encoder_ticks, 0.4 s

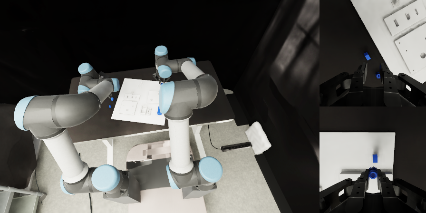R joints -176 -58 87 -118 -90 17, 657 -66 101, 0 0 -100, -21 -98 0, 14. L joints -181 -68 106 -130 -101 41, 582 324 90, 4 -20 -98, -68 -72 12, 25. Camera -170 -14 1076, 53 -2 -85, -7 -100 -2
50,1389,3032,701,1024,2238,14,-14,1278,3249,568,894,2518,25

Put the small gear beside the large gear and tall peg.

-107,1260,3221,636,1026,2080,0,43,1414,2985,812,716,3105,25
